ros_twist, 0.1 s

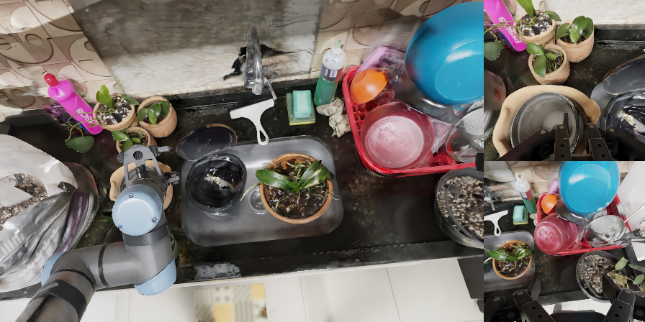R 373 -373 414, 45 -3 -89, 0 -100 3, 87. L 445 289 150, 51 24 -83, 28 -96 -10, 19. Camera 154 6 895, 41 7 -91, 3 -100 -7

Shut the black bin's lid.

right_twist: {linear: {x: 0.000, y: 0.000, z: 0.000}, angular: {x: 0.00, y: 0.00, z: 0.00}}
right_gripper: {position: 0.087}
left_twist: {linear: {x: -0.003, y: -0.002, z: 0.059}, angular: {x: -0.01, y: 0.00, z: 0.02}}
left_gripper: {position: 0.024}
